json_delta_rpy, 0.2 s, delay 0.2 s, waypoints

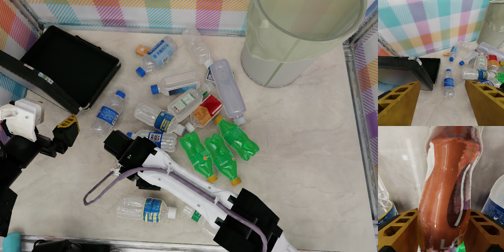R 238 100 21, -1 1 -100, 100 -2 -1, 55. L 336 304 238, 89 -23 -40, -29 -95 -9, 76. Camera 157 -6 753, 30 1 -95, 5 -100 0

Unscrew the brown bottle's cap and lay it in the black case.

{"right": {"position": {"x": 9.1, "y": -9.2, "z": 80.2}, "rotation": {"roll": 5.2, "pitch": -2.1, "yaw": 1.7}, "grip": 0.51}, "left": {"position": {"x": -0.1, "y": 0.0, "z": 0.1}, "rotation": {"roll": 0.5, "pitch": -0.5, "yaw": 0.6}}}
